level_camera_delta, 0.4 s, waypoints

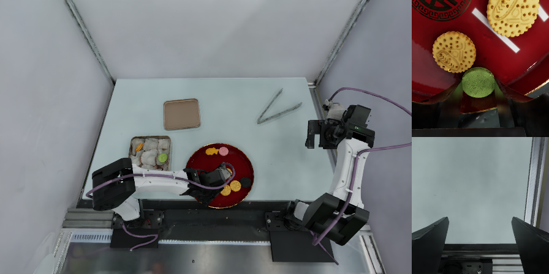R 413 758 416, 0 83 56, 100 0 -1, 85. L -23 937 268, 26 94 23, 66 1 -75, 42. Camera 959, -2 86 51, 100 2 0

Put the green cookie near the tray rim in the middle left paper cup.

R499501500500500499500 L471430516500501500490
